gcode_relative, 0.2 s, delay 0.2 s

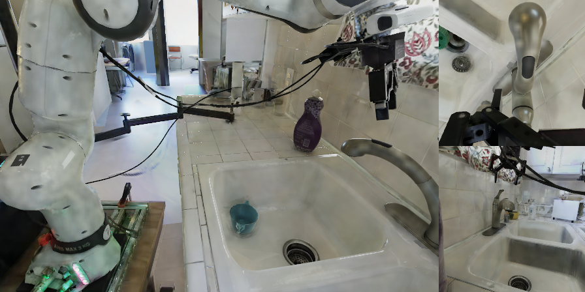R 713 65 269, 27 -24 -93, 69 72 1, 87. Camera 322 -408 433, 3 88 -47, 100 -2 3

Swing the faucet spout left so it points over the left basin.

G91 G1 X0.0 Y0.0 Z0.0 A0.0 B0.1 C-0.1 S87.1
